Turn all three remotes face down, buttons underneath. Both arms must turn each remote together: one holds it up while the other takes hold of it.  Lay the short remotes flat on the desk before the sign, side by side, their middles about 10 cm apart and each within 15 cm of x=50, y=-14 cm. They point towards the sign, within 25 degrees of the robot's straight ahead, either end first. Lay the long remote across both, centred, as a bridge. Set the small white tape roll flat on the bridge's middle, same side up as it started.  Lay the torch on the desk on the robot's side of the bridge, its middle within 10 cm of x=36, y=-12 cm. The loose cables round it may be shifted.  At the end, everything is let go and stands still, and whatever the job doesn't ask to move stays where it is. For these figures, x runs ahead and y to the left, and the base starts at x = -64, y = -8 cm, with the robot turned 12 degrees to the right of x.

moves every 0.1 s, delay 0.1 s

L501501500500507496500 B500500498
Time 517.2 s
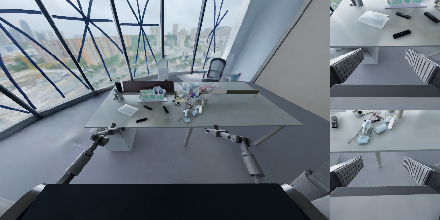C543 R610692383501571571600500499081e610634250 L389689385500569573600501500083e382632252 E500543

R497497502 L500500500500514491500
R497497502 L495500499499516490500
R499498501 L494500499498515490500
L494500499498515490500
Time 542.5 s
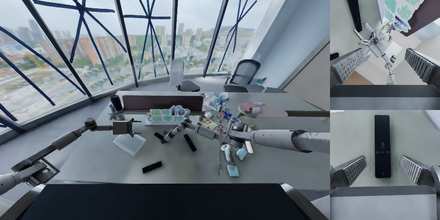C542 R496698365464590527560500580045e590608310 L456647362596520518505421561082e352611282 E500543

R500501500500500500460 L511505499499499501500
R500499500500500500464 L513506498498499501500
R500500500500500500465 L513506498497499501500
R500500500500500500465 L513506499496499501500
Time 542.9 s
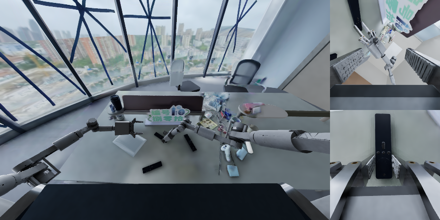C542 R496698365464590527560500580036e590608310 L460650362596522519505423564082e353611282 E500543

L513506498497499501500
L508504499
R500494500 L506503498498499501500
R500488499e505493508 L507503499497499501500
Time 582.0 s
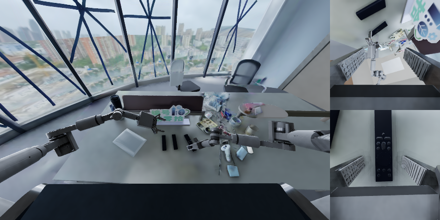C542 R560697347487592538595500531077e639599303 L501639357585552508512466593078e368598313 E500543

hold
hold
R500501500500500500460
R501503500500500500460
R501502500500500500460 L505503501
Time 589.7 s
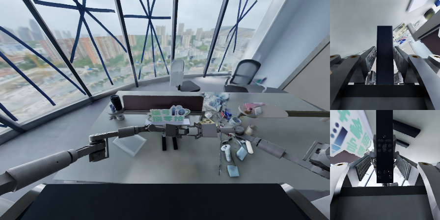C542 R544655357412540525495546411072e656602278 L544666362589543518504454589037e411606311 E500543

R515499502500500500508 L489497498
R512500502 L490498499
R511500502502498498500 L492499499504504501490e491496505
R512501503503496498500 L491500498507507502490e492497503
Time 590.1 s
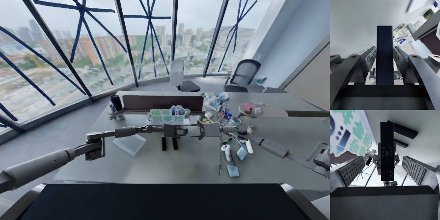C542 R549654357412541524497546411077e657601277 L540666360589543517507452587037e406606313 E500543

R513502505505495497500 L491499499509508502490
R513502506506494496500 L492499500510509502490
R512501506507493495500 L494499500510509502490
R512502506508492495500 L495499501510509502490
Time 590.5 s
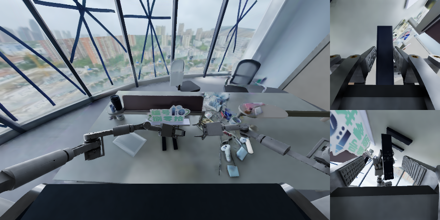C542 R555656358412544520508553415077e658599281 L536667361589545512520440577037e405606313 E500543

R512502506508491495500 L494500500510510503490
R512502506508491494500 L494500499511510503490
R512502507509491494500 L495500500511510502490
R512503507508491495500 L495500500510510502490
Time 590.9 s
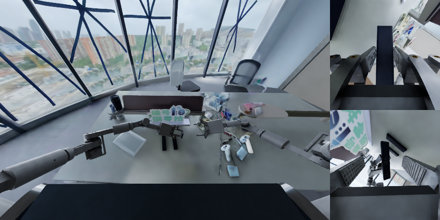C542 R560657361414549513524562425077e658596286 L533667359588547505534430562037e405605314 E500543

R511503506508492495500 L494500501510509502490e500492508
R511502507508492495500 L495500499511510503490e500492508
R511503506508491495500 L494502500511510503490
R511503507508491495500 L494501501511510502490
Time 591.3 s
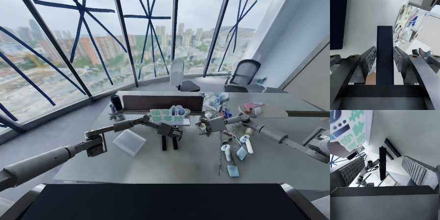C542 R564658363417555508538567437077e657593291 L531668359587550499545422544037e406603316 E500543

R511503507508491495500 L494501500510510503490
R511503507508491494500 L495501500510510503490
R510503506508492494500 L495501500511510502490
R510503507509492495500 L495502500511510502490
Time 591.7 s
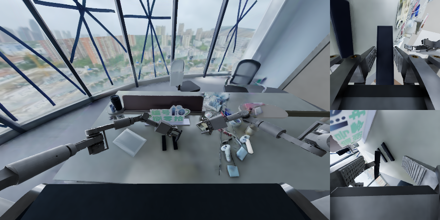C542 R569660366421561504552570451077e656591296 L528669359584554494554419524037e407601318 E500543

R511504506508491495500 L495502499510510503490e501491508
R511504506508491495500 L495501500510510503490e501490508
R510504507508491495500 L494503500511510503490
R510504506508491495500 L495503500511510503490
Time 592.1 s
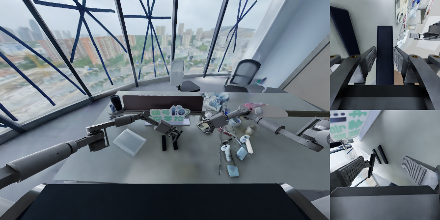C542 R574662368426567501564570470077e655588300 L526670357580559490559419500037e409598320 E500543

R510503507508491495500 L495503499511510503490
R511504507508491495500 L495502500511510502490
R511504507508491495500 L495503499511510502490
R510505506508491494500 L495503499510510503490
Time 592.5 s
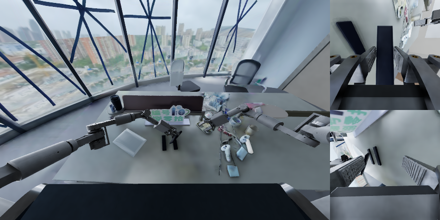C542 R578664370431572499572568485077e654586303 L524672357577563488560423480037e409597321 E500543

R510505506508492494500 L495503499510510503490
R510504506508491495500 L495503500511510503490
R510505506508491495500 L495504500511510503490
R510505507508491495500 L496503500511511502490
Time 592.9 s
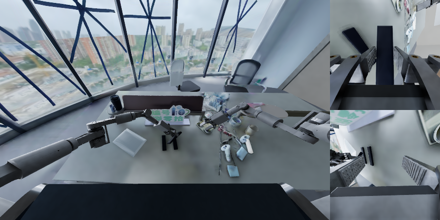C542 R583666373438578499578562503077e654584305 L522673357572568487559430460037e409595323 E500543

R510505506508491495500 L496503500511511502490e500491506
R510505506508491495500 L495504499510510503490e499491507
R510505506508491495500 L494504500511510503490
R509505506508492495500 L496504500511510503490
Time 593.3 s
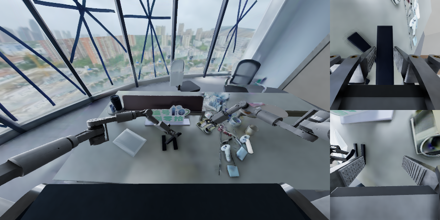C542 R587669375444583501581555521077e653582307 L520675357568573487553440440037e410592325 E500543

R510505506508491495500 L496504500511510503490
R510506506508491494500 L496504500511510503490
R509506506508491494500 L496504499510510503490
R509506505508491495500 L496504499511511502490
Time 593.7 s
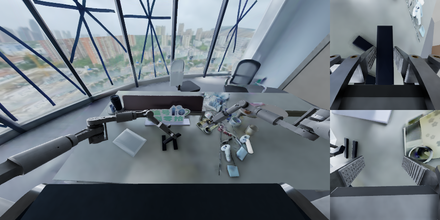C542 R592671378451587504582544538077e654581307 L518677357563577490545453424037e409591325 E500543

R509506506507491495500 L496505500511511502490
R510506505507491495500 L496505500510510503490
R509506505508491495500 L497505499510510503490
R509507506508491495500 L497505499511510503490
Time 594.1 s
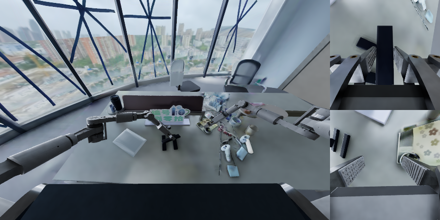C542 R596673382457590509578532553077e654581307 L517680356558581493533468411037e409590326 E500543

R509507506508491495500 L497505500511510503490
R509508505508491495500 L496505499511511503490
R509508504508491494500 L497505500511511502490
R509508504508491494500 L497505500511510502490
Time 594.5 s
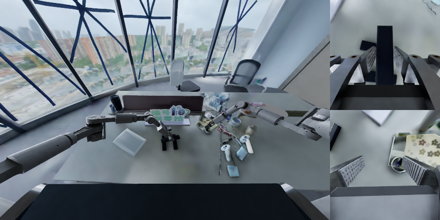C542 R599676384463592514572518567077e655581306 L515681357554584498519485403037e409589327 E500543

R508508505507491495500 L497506499510509503490
R508508504507492495500 L497506499508509503490e501495503
R504505502504495498500 L498504500504505501490
R504505501502496499500 L498503501503502501490
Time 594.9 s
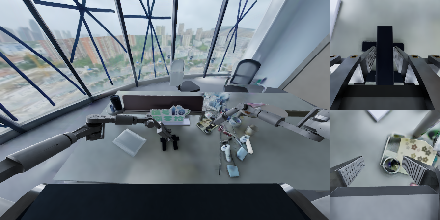C542 R602679386467593519565507576077e656581305 L514684357551586502509497400037e409589327 E500543

R505507503503496498500 L498504500503502501490
R505507503504496497500 L499505499503503500490
R503504501502498498500 L499503500
R503505501 L499503500
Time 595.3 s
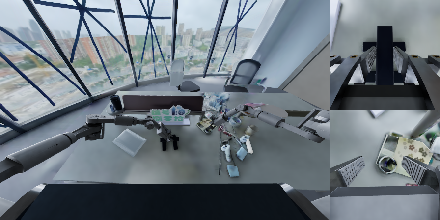C542 R605681388470593522562502579077e656582305 L514685357551586503506500400037e408589327 E500543

R503506502501499500500 L499504500
R503506501 L500504499
R503505501 L500503500
R502505501 L499503500
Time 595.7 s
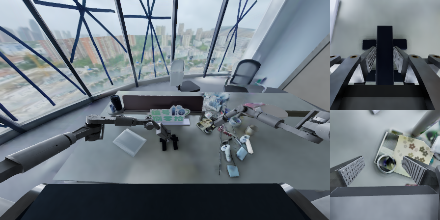C542 R606683388470593522561501579077e655583305 L513687357551586504506501400037e408590327 E500543

R502505501501499500500 L499503500
R502504501 L499503500
R501503500
R500503500 L500501500
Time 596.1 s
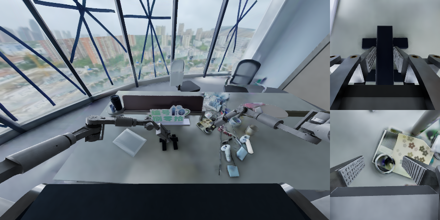C542 R607685389470593522560500580077e654584304 L512688357551586504506501400037e408590326 E500543

R501504501 L500502500
R501503500
R500503500 L500502500
R500504500 L500503500
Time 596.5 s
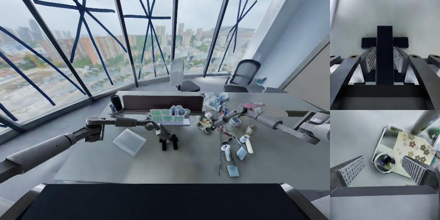C542 R608686389470593522560500580077e654585305 L512689357551586504506501400037e408590326 E500543

R500505500 L500503500
R501505500 L501503499e503497502
R500504500 L500503499e503497502
R500504500 L499503500
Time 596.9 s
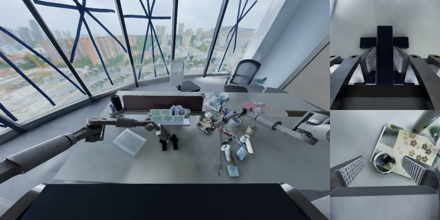C542 R608688389470593522560500580077e653586305 L512691357551586503505501400037e409591326 E500543

R500503500
hold
hold
hold
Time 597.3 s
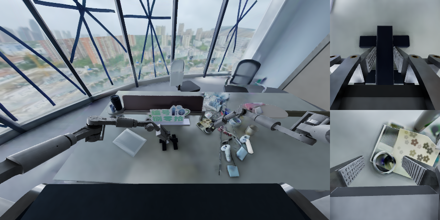C542 R608689389470593522560500580077e652587305 L512691357551586504505501400037e409590326 E500543

R501503499 L501501501
R501506499 L501502501
R501507499 L501502500
R501507499 L501501500
R501506499 L501501500
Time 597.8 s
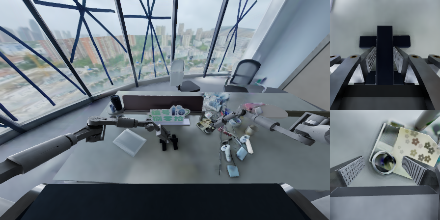C542 R608691389470593522560500580077e652587304 L513692357551586504505501400037e410591326 E500543

R501505499 L501501501
R501505499 L501501501
R501503500 L501501500
R500503500 L501501500
